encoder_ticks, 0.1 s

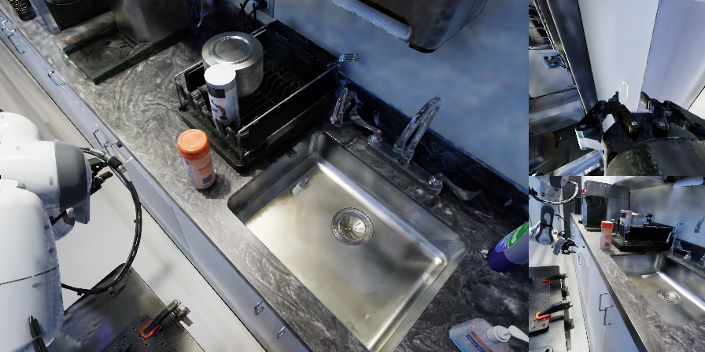R joints 50 58 27 -105 -119 105 65, 344 585 -99, 90 17 -40, -42 4 -91, 49. Camera 227 -191 798, 40 36 -84, 68 -74 1
2611,2707,2361,851,689,3248,2789,49

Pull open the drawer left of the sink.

2621,2759,2339,930,654,3264,2761,50
